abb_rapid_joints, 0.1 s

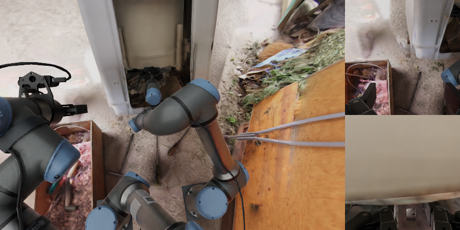R joints -58 -137 -106 32 61 19, 768 -46 333, 89 -3 -45, -6 -100 -6, 39. L joints -46 -54 -111 -85 70 41, 374 258 672, 47 -4 -88, -4 -100 2, 88. Camera 74 -4 1242, 38 -13 -92, -16 -98 8
T_ROB_R: MoveAbsJ [-58.0,-137.3,-105.7,32.1,60.5,19.4], vmax, fine, tool0;
T_ROB_R: g_MoveTo 38.7;
T_ROB_L: MoveAbsJ [-46.0,-53.6,-111.4,-85.2,69.6,41.5], vmax, fine, tool0;
T_ROB_L: g_MoveTo 87.6;

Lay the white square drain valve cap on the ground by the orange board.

T_ROB_R: MoveAbsJ [-58.1,-137.3,-105.7,32.1,60.6,19.3], vmax, fine, tool0;
T_ROB_R: g_MoveTo 12.0;
